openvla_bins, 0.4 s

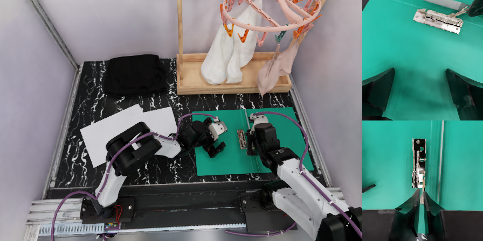R 285 103 899, -4 -21 98, 100 -7 3, 7. L 162 85 952, 84 -10 54, 38 81 -44, 91. Camera 899, -1 -48 -88

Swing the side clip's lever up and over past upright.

127 132 131 126 128 129 9 128 128 128 130 129 128 255
